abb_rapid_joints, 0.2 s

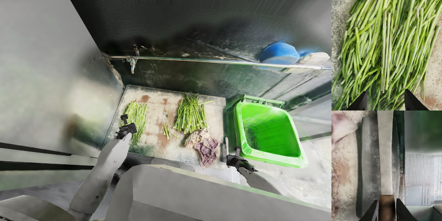R joints 19 -58 37 100 -70 -20 -29, 288 -360 53, 37 0 -93, 2 -100 1, 19. L joints -35 20 4 -112 54 35 -42, 323 386 150, 45 26 -85, 49 -87 0, 39. Torso joints -108. Base. Head 13 66. Camera 140 75 943, 42 10 -90, 22 -97 0
T_ROB_R: MoveAbsJ [19.0,-57.7,37.3,99.8,-70.2,-19.6,-29.0], vmax, fine, tool0;
T_ROB_R: g_MoveTo 19.1;
T_ROB_L: MoveAbsJ [-34.9,19.8,3.7,-112.4,54.1,35.3,-41.7], vmax, fine, tool0;
T_ROB_L: g_MoveTo 39.1;
Set_torso [-108.2];
Set_base [0.0,0.0,0.0];
Set_head [13.0,66.3];

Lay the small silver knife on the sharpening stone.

T_ROB_R: MoveAbsJ [18.3,-56.6,37.9,98.2,-69.4,-19.3,-28.0], vmax, fine, tool0;
T_ROB_R: g_MoveTo 6.8;
T_ROB_L: g_MoveTo 39.9;
